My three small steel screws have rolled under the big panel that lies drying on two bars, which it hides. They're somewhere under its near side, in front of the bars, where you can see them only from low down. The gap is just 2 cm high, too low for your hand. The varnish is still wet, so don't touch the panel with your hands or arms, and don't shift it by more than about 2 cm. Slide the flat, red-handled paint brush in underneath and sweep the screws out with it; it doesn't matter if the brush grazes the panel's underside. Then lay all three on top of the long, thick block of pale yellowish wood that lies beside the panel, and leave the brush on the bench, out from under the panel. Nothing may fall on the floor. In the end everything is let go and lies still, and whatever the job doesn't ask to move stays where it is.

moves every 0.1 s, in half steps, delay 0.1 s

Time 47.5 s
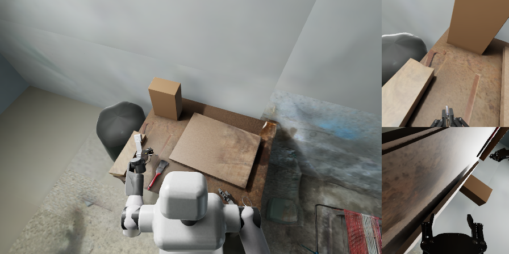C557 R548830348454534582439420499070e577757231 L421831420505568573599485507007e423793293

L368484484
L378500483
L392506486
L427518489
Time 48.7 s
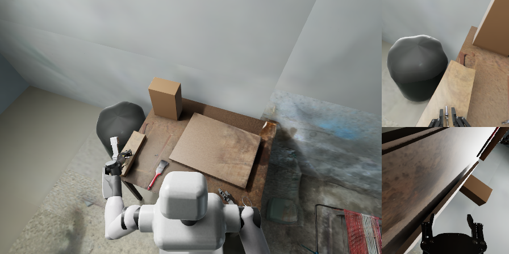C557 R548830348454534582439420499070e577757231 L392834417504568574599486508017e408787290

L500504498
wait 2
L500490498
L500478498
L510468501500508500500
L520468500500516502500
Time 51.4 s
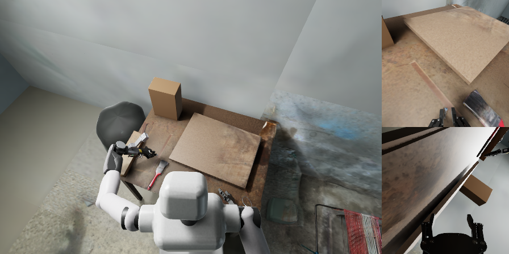C557 R548830348454534582439420499070e577757231 L438840416570568522542486410017e397771322

hold
hold
hold
L506510501
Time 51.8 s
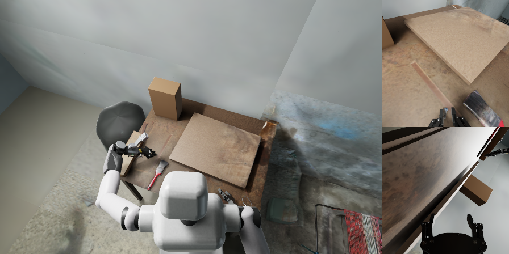C557 R548830348454534582439420499070e577757231 L438840416570568522542486410017e397771322

L513520505
L518528504
L519528506
L515526505
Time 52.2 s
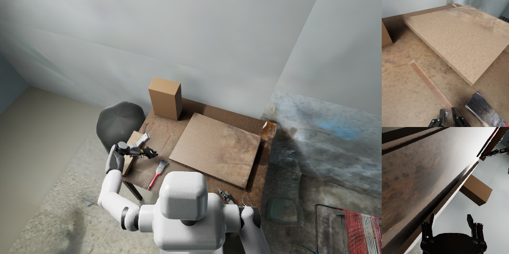C557 R548830348454534582439420499070e577757231 L440844417570568522542486410017e399772324

L510522503e505496514
L504514500500500500495e499492510
L498510496500502502495
L496506498500500502485
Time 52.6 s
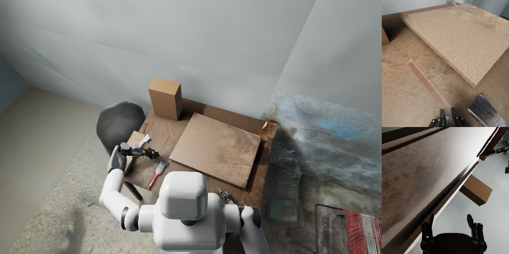C557 R548830348454534582439420499070e577757231 L442847417570568522541486410013e401771326

L498504500498500500488
L500502500498500500494
L500502500500500500494
L500500498500500500494
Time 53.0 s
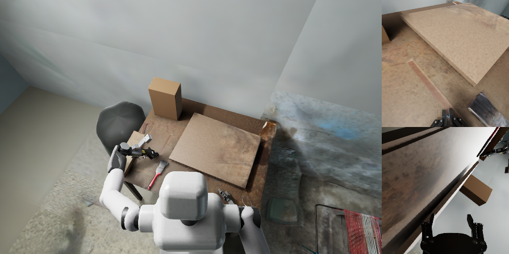C557 R548830348454534582439420499070e577757231 L442848418570568522541486410007e401771326

L502498498
L500484498
L500470498e477482494
L498462498e473478493
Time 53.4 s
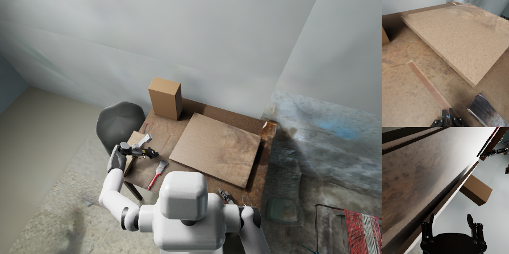C557 R548830348454534582439420499070e577757231 L442845418570568522542486410007e400771326

L496466498
L498478502
L500490502
hold
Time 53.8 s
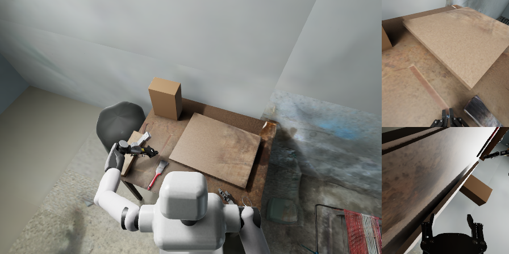C557 R548830348454534582439420499070e577757231 L442840417570568522541486410007e396768324

hold
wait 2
L488492505500498500494
L477484508500494500494
L446466519500486500494
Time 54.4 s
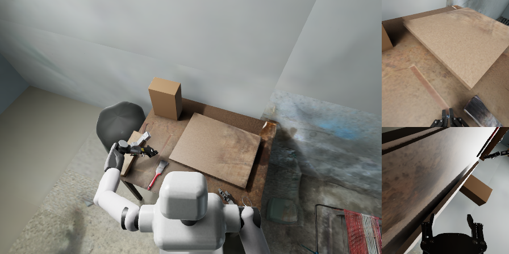C557 R548830348454534582439420499070e577757231 L441839418570568522542486410007e395767324

L424452527500482500494
L393452536500476500494
L376456546502470500494
L372478544500468502494
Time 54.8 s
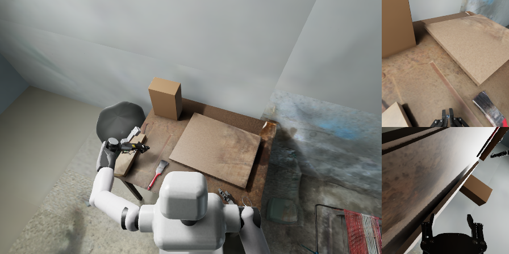C557 R548830348454534582439420499070e577757231 L420830425565568534557486419007e392763324

L381492541500472502494
L414508530500480500494
L442514524500486500494
L475524512500492500494
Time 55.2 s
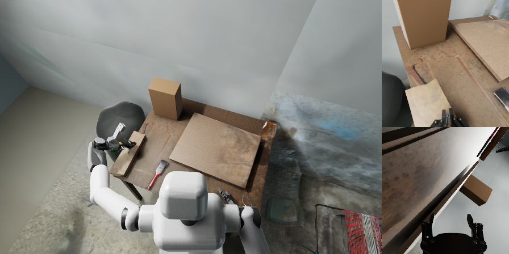C557 R548830348454534582439420499070e577757231 L402831431559568543569486429007e393761328

L492528505
L502522500500500500514
L500512500500500500511
L500502502500500500508
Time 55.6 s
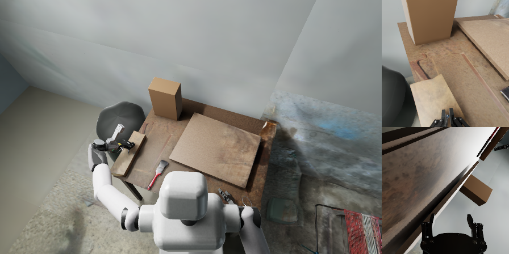C557 R548830348454534582439420499070e577757231 L400834431558568545570486430017e395761331

hold
hold
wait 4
L500490500
L500476500
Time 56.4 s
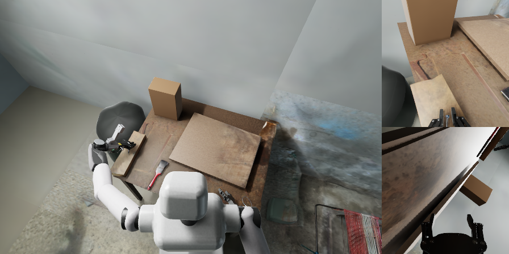C557 R548830348454534582439420499070e577757231 L401834432558568544570486430017e394760330

L489458491
L476446482
L461440472
L455440466
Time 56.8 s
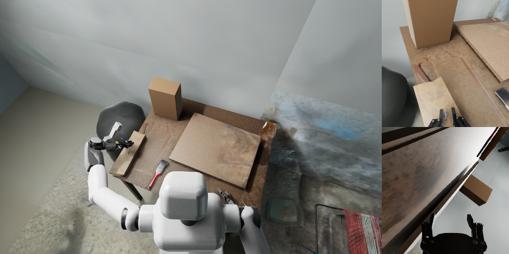C557 R548830348454534582439420499070e577757231 L397823429558568544570486430017e390758326

L463458471
L474474480
L491490489
L495496494e494488497
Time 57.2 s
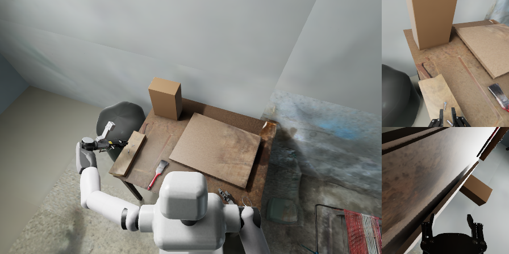C557 R548830348454534582439420499070e577757231 L392817425558568544570486430017e385755321

Le496490500
L496502498
hold
hold
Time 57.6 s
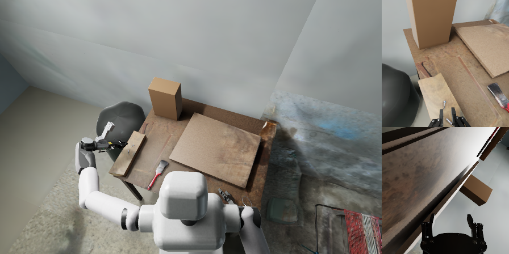C557 R548830348454534582439420499070e577757231 L392817424558568544570486430017e384754320

hold
hold
hold
hold
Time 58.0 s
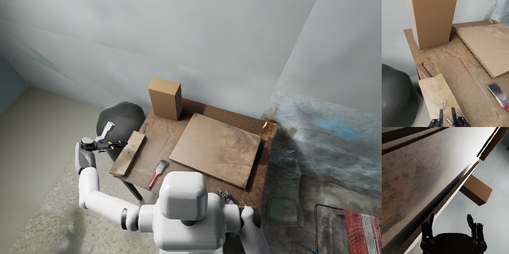C557 R548830348454534582439420499070e577757231 L392817424558568544570486430017e384754320

hold
hold
hold
hold
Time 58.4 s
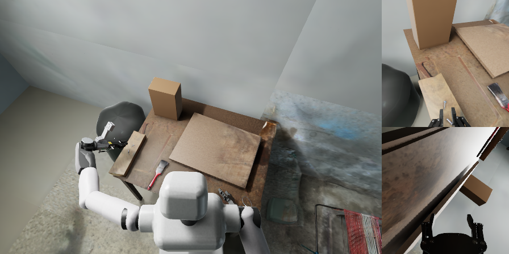C557 R548830348454534582439420499070e577757231 L392817424558568544570486430017e384754320

hold
hold
hold
hold
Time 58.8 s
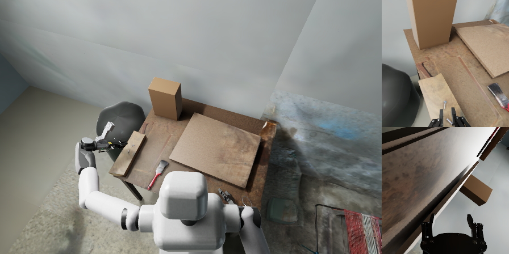C557 R548830348454534582439420499070e577757231 L392817424558568544570486430017e384754320

done
